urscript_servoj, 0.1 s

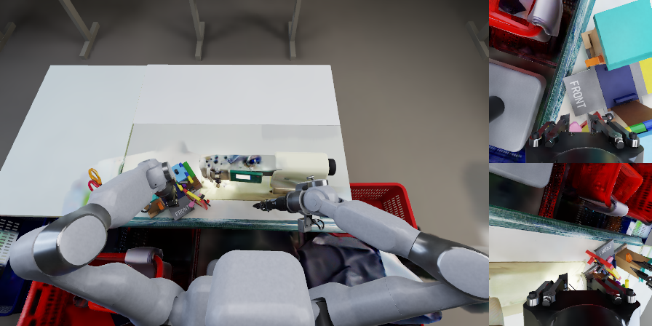R joints -85 -39 54 130 -19 29 -7, 346 -42 208, 17 62 -77, -31 77 55, 21. L joints 81 68 -29 -115 96 -19 -41, 371 281 146, 2 -1 -100, 95 31 2, 25. Camera 59 -20 1171, 43 3 -90, 2 -100 -2
servoj([-1.4899, -0.6832, 0.9470, 2.2622, -0.3387, 0.5055, -0.1202]) # right
rq_move(194) # right
servoj([1.4089, 1.1884, -0.5004, -2.0155, 1.6748, -0.3369, -0.7163]) # left
rq_move(182) # left

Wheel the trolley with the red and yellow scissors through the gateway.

rq_move(193) # right
servoj([1.2650, 1.1358, -0.3518, -1.9855, 1.6577, -0.3650, -0.7725]) # left
rq_move(156) # left
